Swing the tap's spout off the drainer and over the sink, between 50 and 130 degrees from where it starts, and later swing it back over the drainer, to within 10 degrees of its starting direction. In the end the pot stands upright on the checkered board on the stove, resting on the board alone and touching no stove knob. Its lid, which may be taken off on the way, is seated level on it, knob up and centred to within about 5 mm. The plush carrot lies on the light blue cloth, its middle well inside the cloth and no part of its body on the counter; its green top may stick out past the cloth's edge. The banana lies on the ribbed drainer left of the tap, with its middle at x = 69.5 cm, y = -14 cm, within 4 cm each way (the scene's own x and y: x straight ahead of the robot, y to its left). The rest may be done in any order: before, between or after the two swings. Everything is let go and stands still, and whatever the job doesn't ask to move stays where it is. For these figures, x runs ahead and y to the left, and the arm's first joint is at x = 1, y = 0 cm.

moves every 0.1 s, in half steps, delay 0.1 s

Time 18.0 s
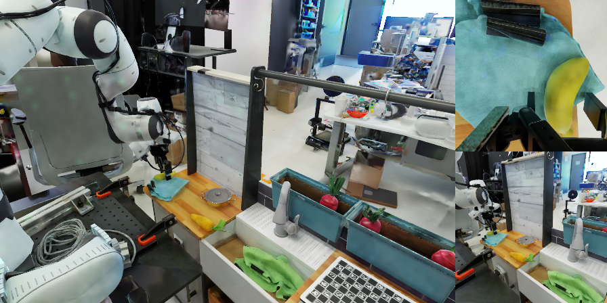C527 R432664510508600505447500585048e407514432

R501500498498500501460
R501500498498500501466
R501500496498500501473
R501500498499500502475
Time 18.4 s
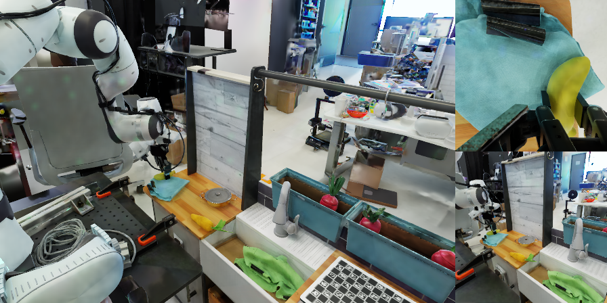C527 R432663510508600505447500585026e407514432

R499500498500500500475
R499500498500500500475
hold
hold
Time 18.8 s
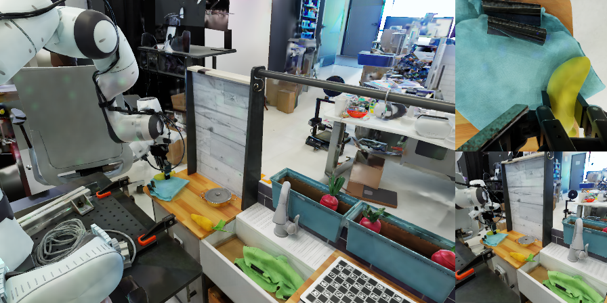C527 R433663510508600505447500585025e407513432

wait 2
R499486498
R499470498500498500490
R501442496500496500490
R500414494500492500490
R510406467499490502490
R519410443499488502490
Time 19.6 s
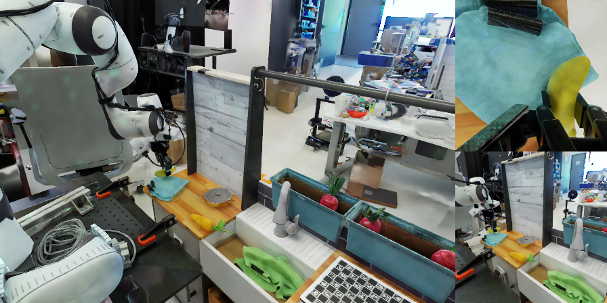C527 R434658512509599506447500585025e407510431

R530436417497486503490
R537458400497486503490
R538476397499486504490
R537484400503486503490
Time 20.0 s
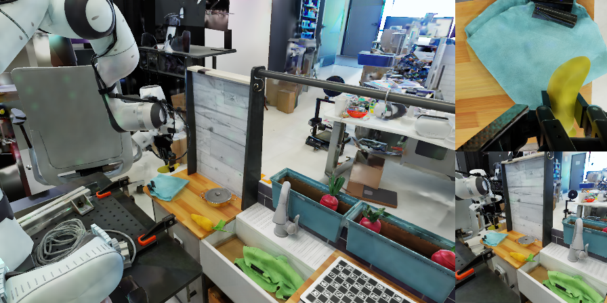C527 R440651503510599504444502583025e410502426

R537486407505486504490
R538484409506486502490
R543480413504486501490
R547478416504486501490
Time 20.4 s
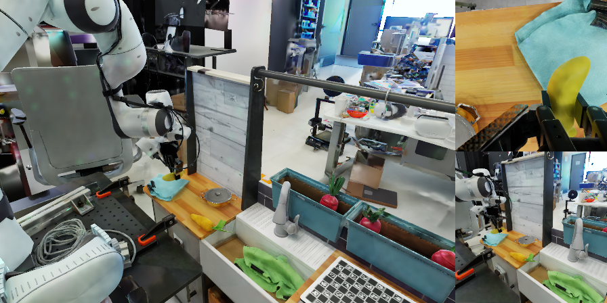C527 R448652489508600504440502580025e416498421

R550478419504486499490
R553480422506486500490
R555482423506486500490
R558482426504486499490
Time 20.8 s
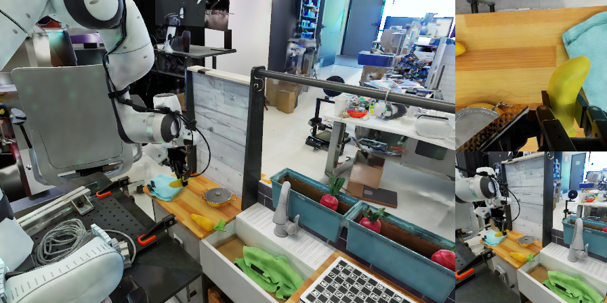C527 R457652478508600504437502578025e421496415

R560482428504486499490
R558482432506486500490
R558482434506486502490
R556482433506486502490
